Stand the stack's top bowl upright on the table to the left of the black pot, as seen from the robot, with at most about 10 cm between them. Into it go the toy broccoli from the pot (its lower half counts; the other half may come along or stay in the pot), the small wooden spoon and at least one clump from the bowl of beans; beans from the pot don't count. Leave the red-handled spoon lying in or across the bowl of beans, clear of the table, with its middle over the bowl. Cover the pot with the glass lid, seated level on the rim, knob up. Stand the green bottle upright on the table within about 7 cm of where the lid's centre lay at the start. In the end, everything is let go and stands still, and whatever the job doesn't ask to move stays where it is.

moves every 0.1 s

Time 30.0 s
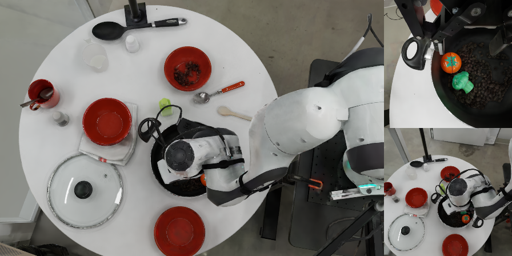C578 R512824290518598505589486457076e580673294

R494504517500512494500
R494505511500510495500
R494505508500509495500
R494505503499507496500
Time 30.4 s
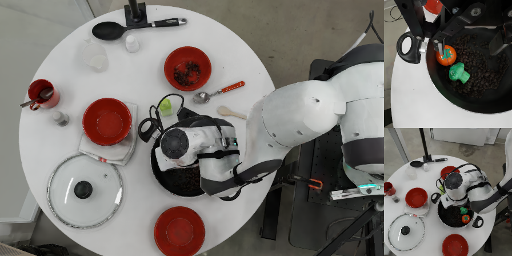C578 R511824296521598505586485451076e579674296

R495507501499507496500
R495509500499507495500
R495511500499507495500
R495513500499508495500
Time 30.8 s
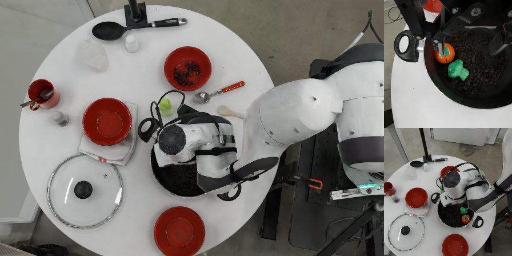C578 R511825298523597505583483447076e578675296

R495512499499507496500
R495510497499506496500
R495507495499505497500
R495505494499504497500
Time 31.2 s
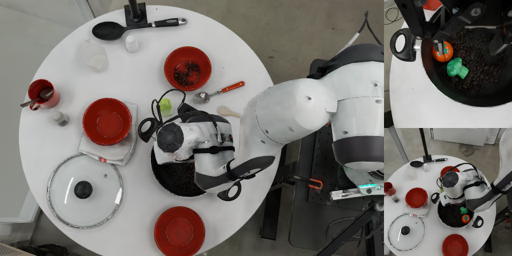C578 R511827299523597505582483445076e576677297

R495504494499504497500
R496504494499504497500
R496504494499503497500
R497504495
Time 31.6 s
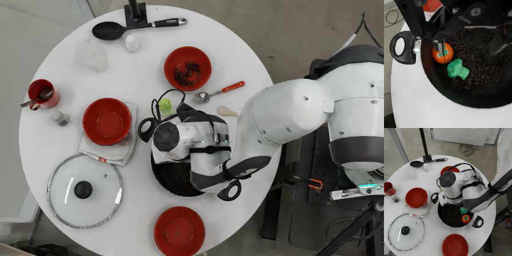C578 R510828299526597503580481443076e575678297

R498502496
R499501498
hold
hold
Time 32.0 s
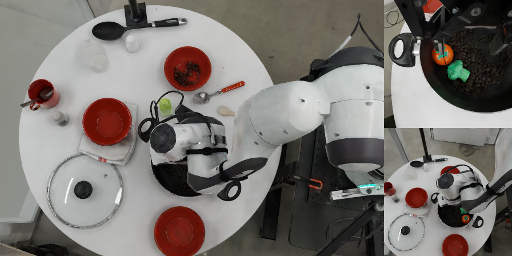C578 R510828298527596503579480442076e574679297

R501498501
R501498501
R501498501
R501498501
R501498501
R501498501
R501498501
R501499501
R501498501
R501499501
R501499501
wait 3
R506514501500499499500
R510528501501499497500
R512539502501499496500
R512549502501499497500
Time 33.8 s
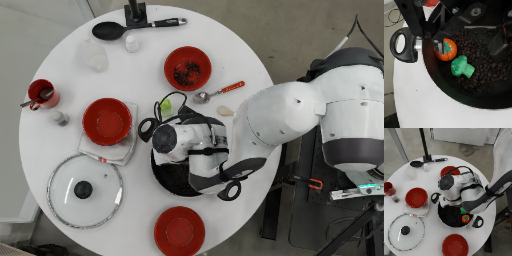C578 R514833298530595502578477442076e573681297

R509555503
R506557503
R504555503
R503552503502498501500
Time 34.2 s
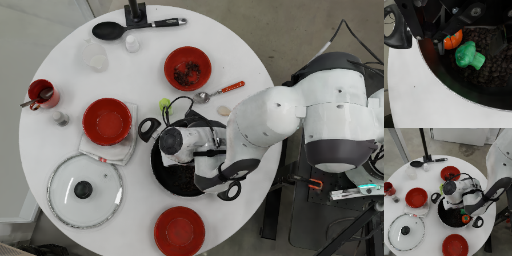C578 R519846298533595502577474442076e567688298

R499542503502498502500
R496534502502498502500
R492524502502498503500
R491517502502499503500
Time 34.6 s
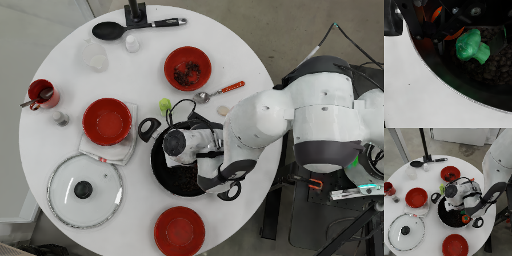C578 R521854299533594501577474442076e564693298

R490512502502499503500
R491510501502499502500
R491510501502498502500
R492510501502498502500
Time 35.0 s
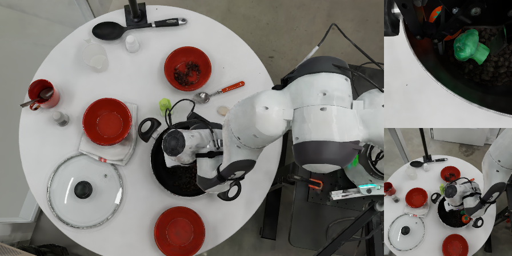C578 R520854299532595502578475442076e564694298

R494510500502499502460
R496508500502499501460
R498505500501500501460
R498502501500500501460
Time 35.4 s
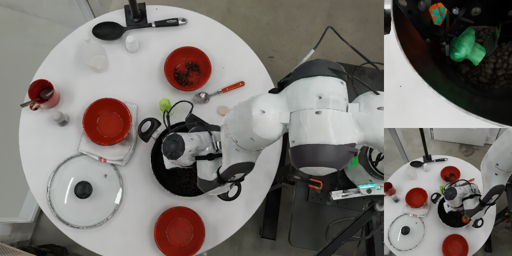C578 R519856299531595504578477442058e563696297

R500501501500500500460
R501500501500500500460
R501500500500500500460
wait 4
R496486500
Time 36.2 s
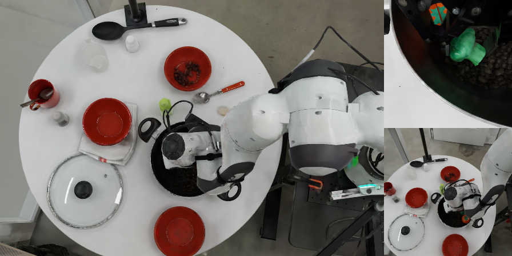C578 R519856299531595504578477442058e563695297

R492472499
R485449498
R481429497
R480413495
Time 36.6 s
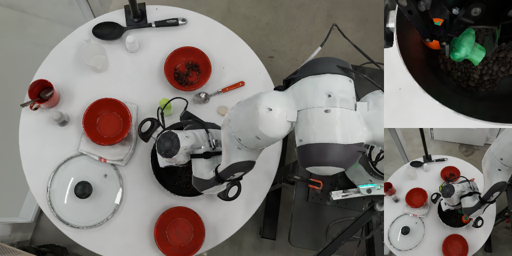C578 R513847300529596505579479442058e566691297

R488430493
R490430492
R498450492498500497490
R501464492497501497490
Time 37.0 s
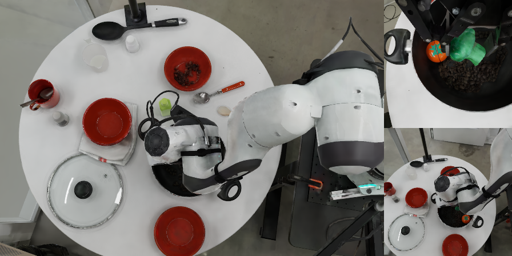C578 R507830300528596507579480442058e572682296

R504477492497501497490
R506485492497501497490
R507488492497501497490
R507489492497501497490
R506489492497501497490
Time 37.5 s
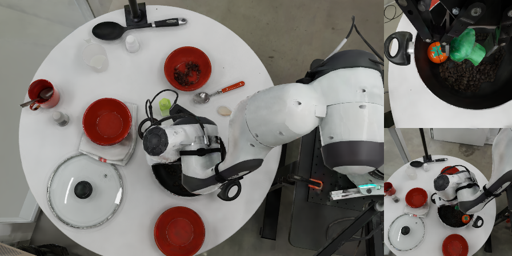C578 R507828300529595507579480442058e573681296

R506489492497501497490
R504489493497501498490
R502491496
R502494499
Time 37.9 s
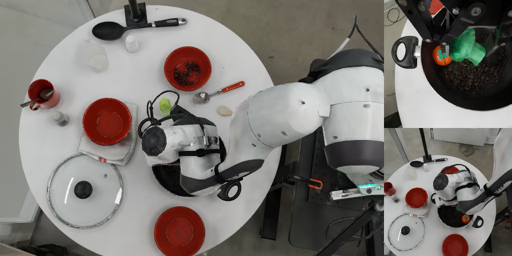C578 R508825298531595505578477441058e574680296

R502498501
R502501501
R502502500
R502502499
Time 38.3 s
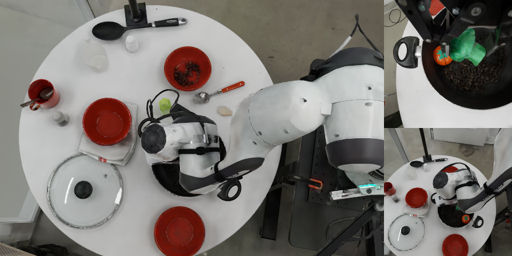C578 R508825298531595504578477442058e574679296

R502502499
R501502499
hold
hold
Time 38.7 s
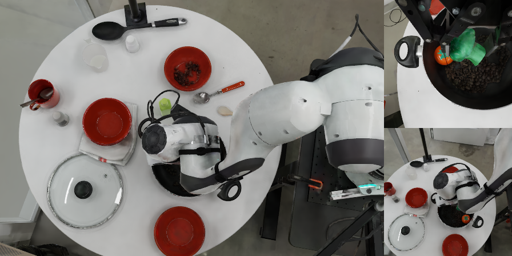C578 R509825298532595504578476442058e574679296

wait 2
R496501486500500503490
R493500471500500504490
R491500461500500506490
R491500455500501506490
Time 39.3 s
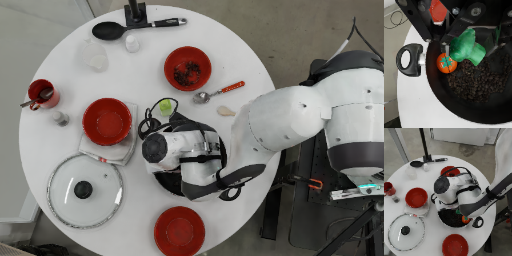C578 R507825290529596503580478444058e574679294

R491499453500502507490
R491499454501502507490
R491498455501503507490
R491498455501503507490
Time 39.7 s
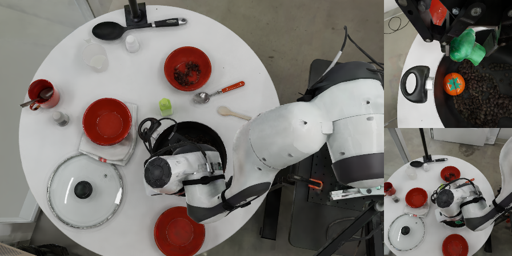C578 R505825275523597502581482444058e574679289

R490498455500503507490
R490498455500503508490
R490498455500503508490
R490499455500503507490
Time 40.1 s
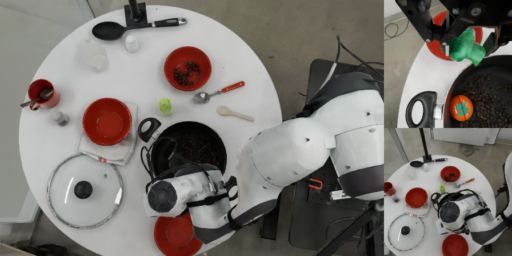C578 R502824261517599501581487443058e574679285

R490503455501503507490
R489508454500503508490
R487511456500502508490
R488526468500502508490
